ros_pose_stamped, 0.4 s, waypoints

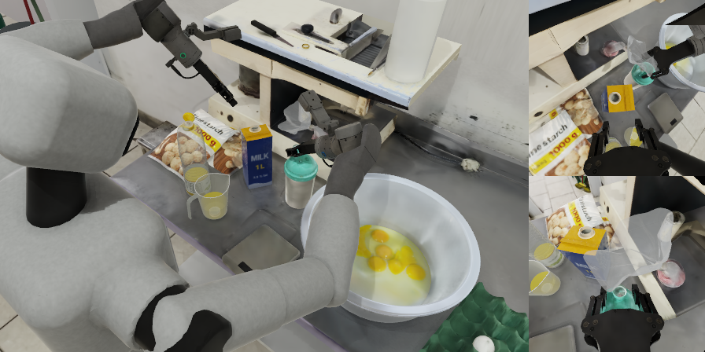R 613 25 183, 27 72 -64, 94 -35 0, 45. L 557 212 296, 35 -49 -80, -56 -79 24, 46. Camera -102 -432 932, 55 44 -71, 63 -78 0
right_pose: {position: {x: 0.6129, y: 0.0255, z: 0.1830}, orientation: {x: -0.743, y: -0.518, z: -0.348, w: 0.240}}
right_gripper: {position: 0.0451}
left_pose: {position: {x: 0.5566, y: 0.2117, z: 0.2961}, orientation: {x: 0.914, y: -0.254, z: 0.245, w: 0.201}}
left_gripper: {position: 0.0459}

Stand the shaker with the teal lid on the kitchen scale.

right_pose: {position: {x: 0.6122, y: 0.0257, z: 0.1812}, orientation: {x: -0.744, y: -0.518, z: -0.345, w: 0.243}}
right_gripper: {position: 0.0003}
left_pose: {position: {x: 0.5566, y: 0.2119, z: 0.2960}, orientation: {x: 0.914, y: -0.254, z: 0.245, w: 0.201}}
left_gripper: {position: 0.0464}
